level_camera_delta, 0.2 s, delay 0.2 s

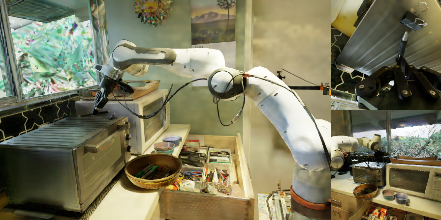R -328 211 961, -49 86 -14, 45 11 -89, 10. Camera 741, -1 22 98, 100 5 0

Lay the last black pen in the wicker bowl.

R571453485497487499491
